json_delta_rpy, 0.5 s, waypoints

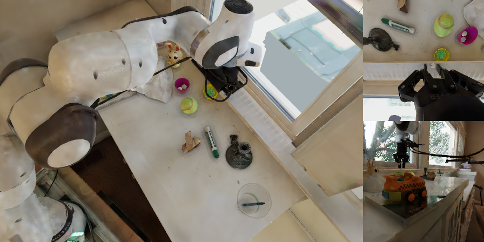R 689 -154 95, 6 -5 -100, 29 96 -3, 38. Camera 203 -356 811, 35 29 -89, 65 -76 1

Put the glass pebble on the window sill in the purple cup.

{"arm": {"position": {"x": 2.8, "y": 4.7, "z": -7.8}, "rotation": {"roll": 1.7, "pitch": -1.3, "yaw": 1.1}}}
